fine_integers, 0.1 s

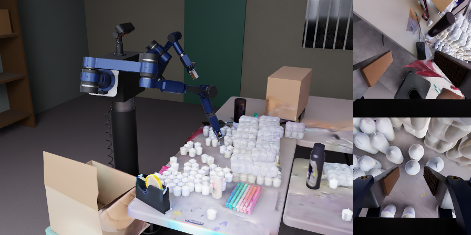R 580 -29 72, 31 19 -93, 49 -87 -1, 47. L 273 485 298, 55 0 -83, 47 -83 31, 75. Camera 932 -1742 847, -32 88 -34, 94 34 0
57963,-2894,7177,-28892,-7567,-5451,4735,27308,48476,29808,27258,8428,8226,7508

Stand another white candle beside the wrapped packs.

57729,-4520,9590,-28969,-7449,-5467,4888,27308,48476,29807,27259,8428,8226,7508
